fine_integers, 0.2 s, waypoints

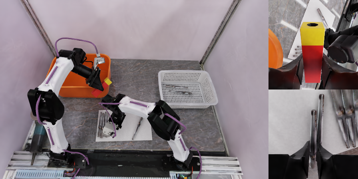R 222 51 33, -18 17 -97, 35 93 10, 13. L 346 138 216, -8 -80 -60, -73 -37 58, 32. Camera -119 -44 913, 55 0 -84, 2 -100 1
22200,5073,3267,-5003,-28861,-2005,1268,34604,13833,21587,20369,-9266,3629,3208

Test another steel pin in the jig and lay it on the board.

21109,3745,3547,-5303,-28416,-1219,0,34600,13834,21582,20369,-9264,3627,0
